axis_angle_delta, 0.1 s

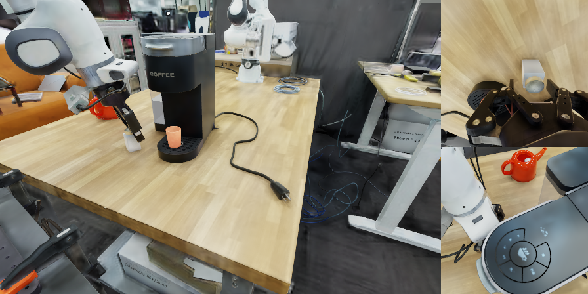R 480 82 46, 26 -11 -96, 32 95 -2, 67. Camera 143 -443 337, 72 48 -50, 56 -83 2

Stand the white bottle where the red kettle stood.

position: -1.9 0.3 6.5; rotation: 0.77 0.63 -0.07 1.4; gripper: 7.7
